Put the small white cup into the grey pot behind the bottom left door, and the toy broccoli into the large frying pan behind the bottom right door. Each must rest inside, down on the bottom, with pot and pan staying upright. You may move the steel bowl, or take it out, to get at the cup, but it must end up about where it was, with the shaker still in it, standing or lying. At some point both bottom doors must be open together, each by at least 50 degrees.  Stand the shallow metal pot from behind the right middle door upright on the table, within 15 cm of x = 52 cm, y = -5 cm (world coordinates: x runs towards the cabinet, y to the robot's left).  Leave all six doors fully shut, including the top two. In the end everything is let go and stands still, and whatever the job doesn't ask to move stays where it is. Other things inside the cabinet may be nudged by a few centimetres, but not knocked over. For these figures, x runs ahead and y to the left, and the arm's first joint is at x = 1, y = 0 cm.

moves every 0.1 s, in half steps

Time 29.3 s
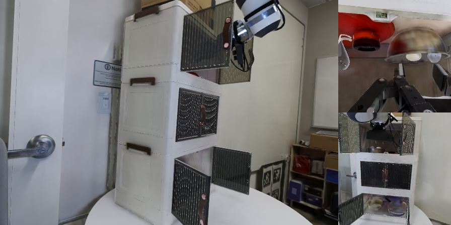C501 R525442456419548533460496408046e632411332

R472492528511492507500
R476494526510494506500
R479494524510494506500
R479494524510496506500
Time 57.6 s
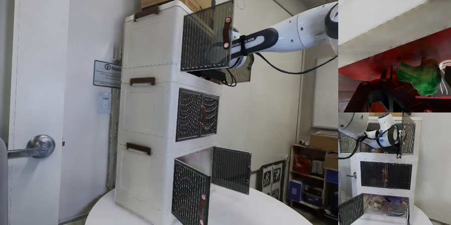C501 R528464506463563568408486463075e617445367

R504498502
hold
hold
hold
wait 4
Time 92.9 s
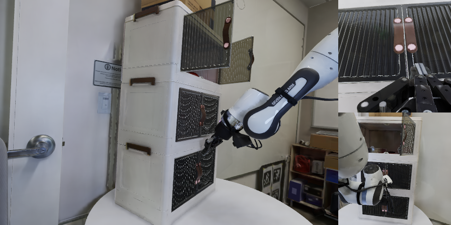C501 R543543456453579540433498426000e639437366

R610428442495534491500
R609432445494540490500
R614434449492546491500
R623432453490552492500
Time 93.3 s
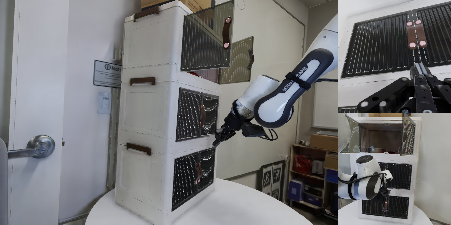C501 R555533454462580546421497439000e638424354

R633424454489556490500
R637418452489558490500
R643408455491554489500
R645402459492548491500
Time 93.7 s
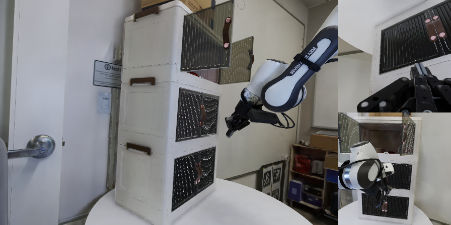C501 R569521455476583551408497461000e636415340

R616430457493534492500
R614430465496516493500
R612430473498502492500
R610426486499486494500
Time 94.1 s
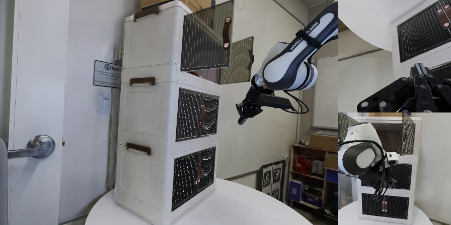C501 R582507456480583552405495471000e636409328

R591440486500482493500
R585432494503472494500
R574428503504460495500
R572420516508452498500
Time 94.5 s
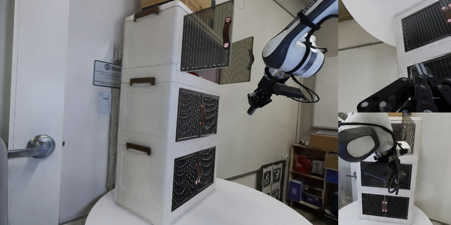C501 R591495459473582551409496458000e636407321

R573414525509448499500
R571414530510446501500
R567412530508444502500
R560410532509444504500
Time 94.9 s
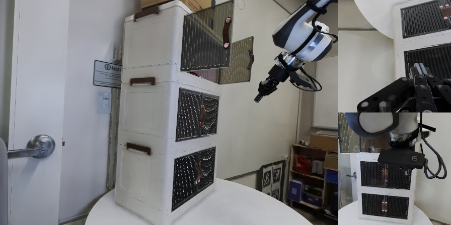C501 R600480464460580546423498436000e638407321

R542408528509450504500
R525408527508458505500
R503418517505470504500
R486426508503480505500
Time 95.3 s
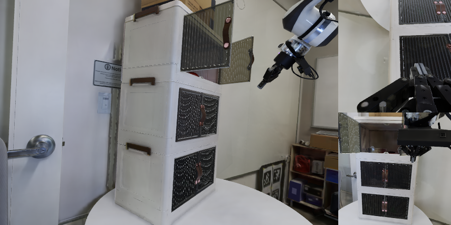C501 R603465468451577540437500423000e641408324

R477436497501488502500
R473442490500492500500
R455460482
R442476476
